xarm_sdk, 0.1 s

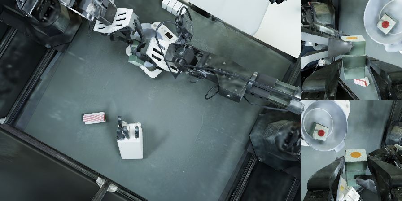R -28 -109 192, -14 65 -74, -13 73 67, 37. L 2 -87 187, 1 -76 -66, -18 64 -75, 36. Camera 152 27 778, -8 -4 -100, -47 88 0
right.set_servo_cartesian([-28.0, -109.3, 191.6, 138.1, -1.0, -168.7])
right.set_gripper_position(496)
left.set_servo_cartesian([1.6, -86.7, 186.9, -131.3, -7.2, -172.9])
left.set_gripper_position(484)

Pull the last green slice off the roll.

right.set_gripper_position(0)
left.set_servo_cartesian([0.2, -86.6, 187.6, -131.3, -6.7, -173.4])
left.set_gripper_position(0)
